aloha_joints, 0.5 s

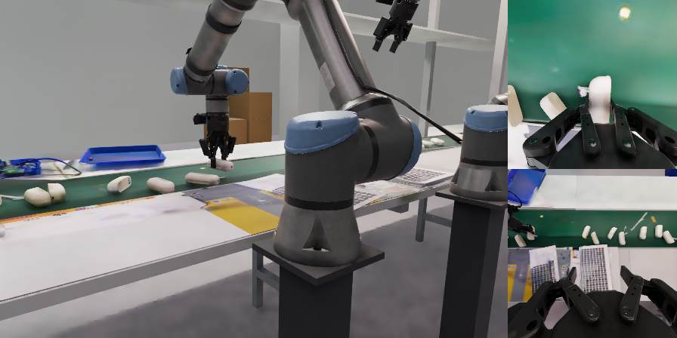R joints -71 -55 -113 -77 82 15, 376 -359 415, 45 0 -89, 2 -100 1, 88. L joints -94 -123 -91 -56 90 -11, 642 132 42, -1 0 -100, 12 -99 0, 39. Camera -425 738 275, 80 -56 -20, -58 -82 0
[-1.635, -2.148, -1.596, -0.975, 1.572, -0.193, 0.45, -1.243, -0.952, -1.966, -1.344, 1.427, 0.257, 1.00]

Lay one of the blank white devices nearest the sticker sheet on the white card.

[-1.633, -2.124, -1.583, -1.010, 1.573, -0.191, 0.00, -1.243, -0.952, -1.966, -1.344, 1.427, 0.257, 1.00]
